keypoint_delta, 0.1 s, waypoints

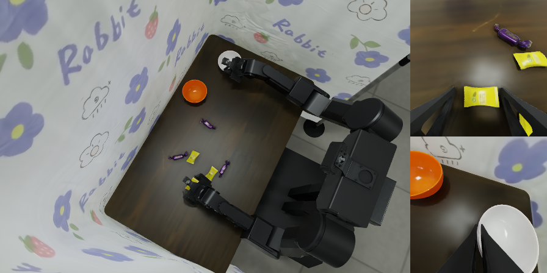R 107 1227 642, -62 72 32, 27 -19 94, 7. L -58 1278 100, -51 78 37, 59 0 81, 84. Camera 1291, 1 97 25, 100 -1 0

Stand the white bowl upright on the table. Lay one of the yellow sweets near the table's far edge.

R502508496505500508502502496 L504507503472503456535505544
